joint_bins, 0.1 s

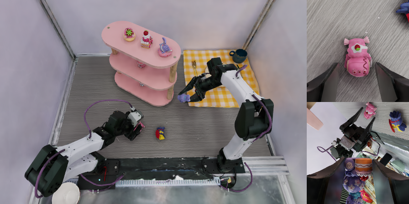R joints 7 98 81 -63 -49 49, 291 -117 193, 0 77 -64, -59 -52 -62, 40. L joints -36 60 15 4 12 11, 199 128 32, 49 -60 -64, -79 -62 -2, 57. Camera -174 26 955, 50 0 -87, -1 -100 -1

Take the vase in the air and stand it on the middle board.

128 128 128 128 128 128 0 129 119 131 114 128 129 192
